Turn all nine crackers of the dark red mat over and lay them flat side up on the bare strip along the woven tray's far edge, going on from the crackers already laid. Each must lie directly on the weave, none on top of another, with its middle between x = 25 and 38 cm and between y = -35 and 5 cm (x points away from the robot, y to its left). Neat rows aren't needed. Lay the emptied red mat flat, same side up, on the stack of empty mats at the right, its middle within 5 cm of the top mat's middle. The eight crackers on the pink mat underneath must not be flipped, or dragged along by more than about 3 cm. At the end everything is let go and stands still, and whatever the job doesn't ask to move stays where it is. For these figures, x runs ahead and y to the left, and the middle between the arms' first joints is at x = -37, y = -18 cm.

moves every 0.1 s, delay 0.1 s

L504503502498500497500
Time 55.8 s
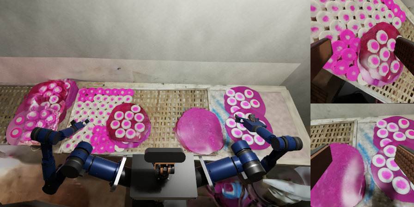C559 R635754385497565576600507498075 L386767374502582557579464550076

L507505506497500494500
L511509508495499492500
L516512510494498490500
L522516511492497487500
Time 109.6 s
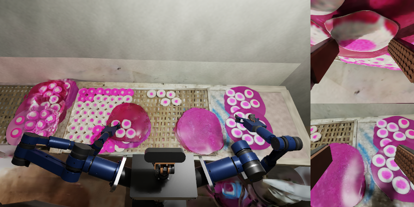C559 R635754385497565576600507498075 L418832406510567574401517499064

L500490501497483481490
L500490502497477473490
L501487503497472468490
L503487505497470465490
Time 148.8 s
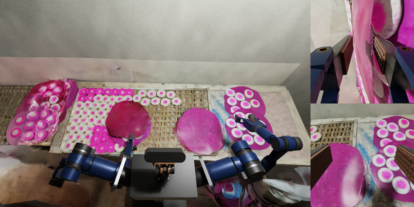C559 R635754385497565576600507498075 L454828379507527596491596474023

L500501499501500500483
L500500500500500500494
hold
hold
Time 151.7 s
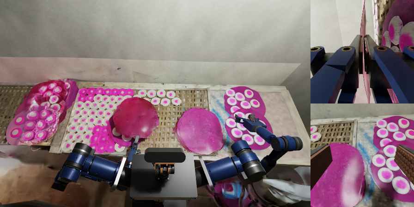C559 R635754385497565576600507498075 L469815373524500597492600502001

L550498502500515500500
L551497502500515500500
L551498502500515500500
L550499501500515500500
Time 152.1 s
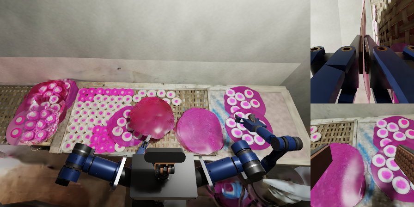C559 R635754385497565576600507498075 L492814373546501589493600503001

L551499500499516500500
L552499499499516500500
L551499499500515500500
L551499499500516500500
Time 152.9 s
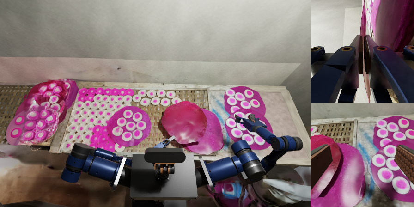C559 R635754385497565576600507498075 L536815371582503557494600503001

L546502495500514500500
L542502495501513500500
L533503496501511500500
L525504497501508500500
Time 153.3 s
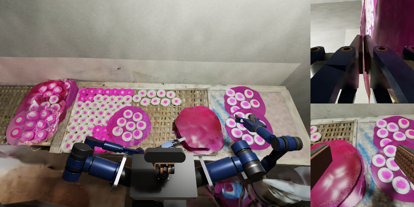C559 R635754385497565576600507498075 L555817369592504539494600503001

L514509499499504505500
L503514500497501509500
L500515500495500512500
L500515500494500514500
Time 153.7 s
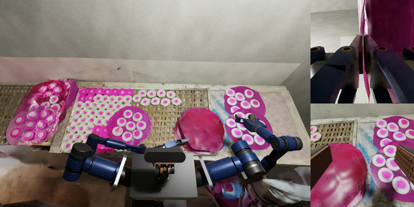C559 R635754385497565576600507498075 L560822369593514534484599503002

L499515499493500514499
L499514499493499514500
L500511499495500512500
L501509498496500509500
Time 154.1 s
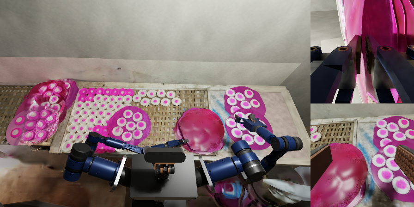C559 R635754385497565576600507498075 L560828368588536532464593494006

L501505500498500504511
L501500499499500500510
L500500500500500500508
hold
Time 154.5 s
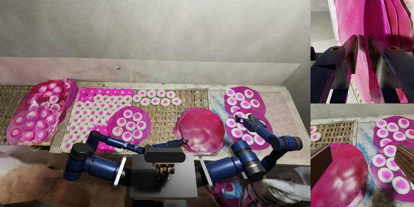C559 R635754385497565576600507498075 L560830368585542531458591492015

hold
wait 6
L494500498
L489500496
L485496495
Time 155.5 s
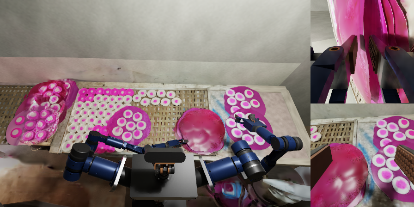C559 R635754385497565576600507498075 L558831368585542531458590492015

L483493494
L485484495
L487477496
L493476498
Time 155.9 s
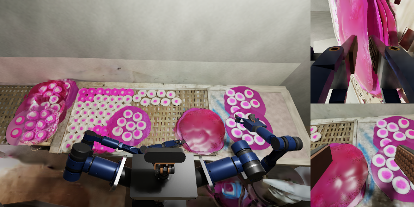C559 R635754385497565576600507498075 L552826365585542531458590492015

L496477500
L499486499
L500496500
hold
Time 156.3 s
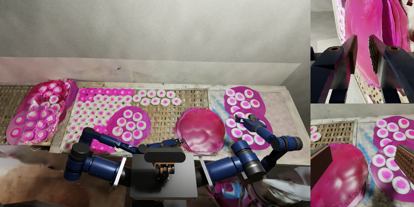C559 R635754385497565576600507498075 L551818365585542531458591492015

hold
L487496509495492498540
L474492518491484497540
L464493527488477495540
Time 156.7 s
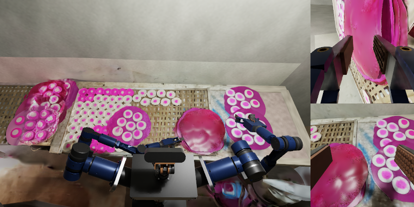C559 R635754385497565576600507498075 L547817368583542536461591484037

L458494535485472492527
L455497540484469490516
L454499544484468488506
L456500544485468486500
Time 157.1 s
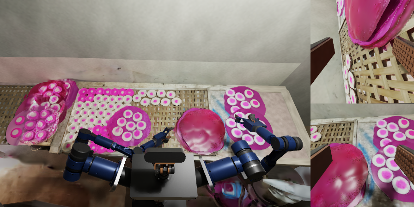C559 R635754385497565576600507498075 L528815384567544560488586451073

L456502545487468486500
L457503546488468484500
L458504548489468483500
L458505549491468483500
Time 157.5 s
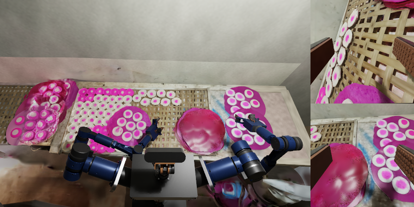C559 R635754385497565576600507498075 L508816404542545579536571440073

L459505549492467482500
L460507549494468481500
L460507549496469481500
L460509550497468482500
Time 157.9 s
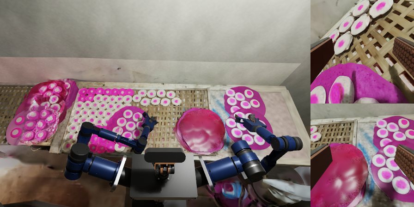C559 R635754385497565576600507498075 L490820426513547587580547463073

L462510549498469482500
L463511549501470481500
L462513551502470482500
L465516548502473485500
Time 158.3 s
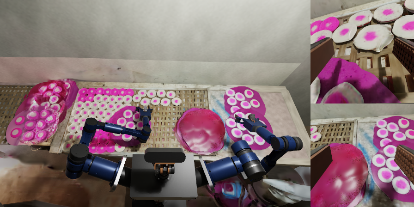C559 R635754385497565576600507498075 L472825447484549586598521506073

L468516545503475486500
L476518535503483490500
L484518528502490494500
L490511515501494497500
